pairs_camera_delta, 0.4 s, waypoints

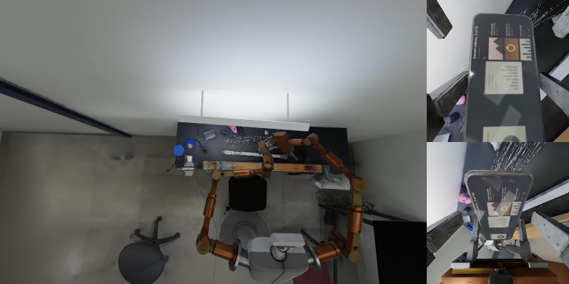R 451 6 1354, -52 2 86, 53 79 30, 84. L 408 30 1377, 21 -46 86, 53 80 30, 77. Camera 1507, 2 -15 -99

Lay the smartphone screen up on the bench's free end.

R: position x=-15 y=+2 z=+27 rotation rx=+0.5 ry=+0.2 rz=-0.2 grip=-1 | L: position x=-2 y=-3 z=+0 rotation rx=+0.1 ry=+0.3 rz=-0.1 grip=-15
